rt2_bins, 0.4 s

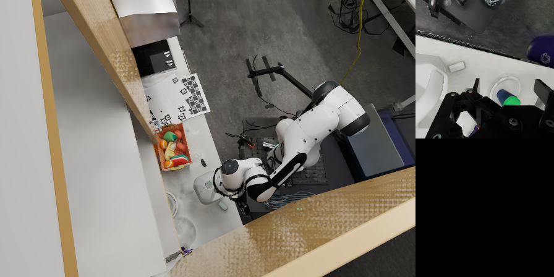R 274 290 239, -20 36 -91, -53 74 41, 87. Camera 425 383 1474, 0 -33 -94, -100 -1 0

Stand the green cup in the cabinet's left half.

0 159 147 116 138 121 155 0
